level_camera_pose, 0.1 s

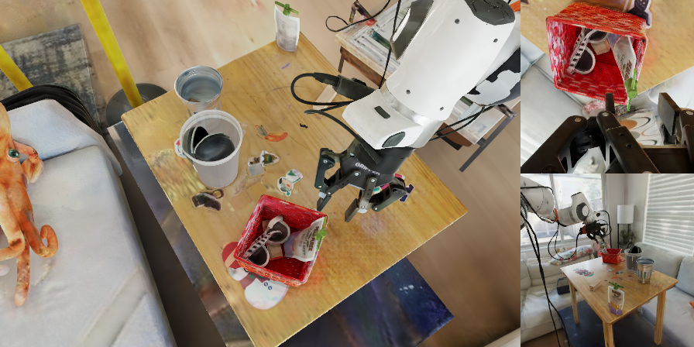R 116 602 246, -36 88 -32, 92 28 -27, 46. Camera 775, -1 89 46, 100 1 0
R529651311464588468592528473046

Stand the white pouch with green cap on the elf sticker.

R528652309463588469592529472046
